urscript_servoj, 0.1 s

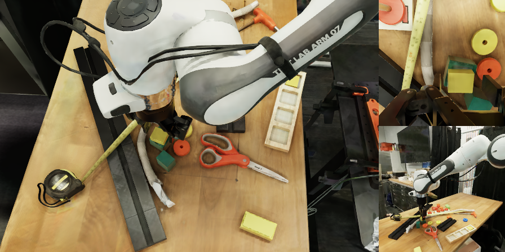R joints 6 32 9 -93 -5 124 -56, 669 158 49, 0 0 -100, -95 32 0, 52. Camera 574 450 685, 5 -44 -90, -100 -8 -1
servoj([0.0960, 0.5531, 0.1609, -1.6192, -0.0904, 2.1603, -0.9739])
rq_move(92)

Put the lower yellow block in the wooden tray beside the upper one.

servoj([0.0964, 0.5597, 0.1615, -1.6111, -0.0859, 2.1584, -0.9753])
rq_move(91)
